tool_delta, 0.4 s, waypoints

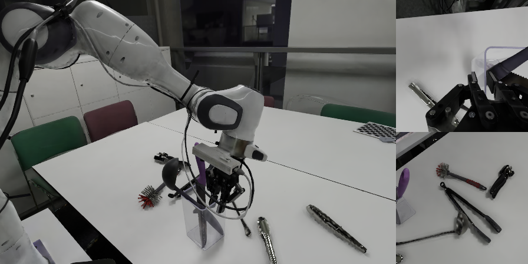R 24 478 546, -31 93 -20, -67 -6 74, 24. Camera 627, -3 41 91, 100 6 0

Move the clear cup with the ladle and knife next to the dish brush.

R500503505501498501501
